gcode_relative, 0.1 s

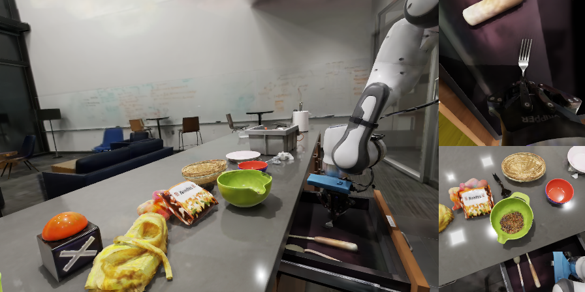R 489 -54 -102, 1 0 -100, 96 28 1, 5. Camera -17 615 341, 90 -39 -19, -41 -91 -8

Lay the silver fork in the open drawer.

G91 G1 X0.4 Y-0.2 Z0.5 A0.1 B0.1 C0.0 S27.1
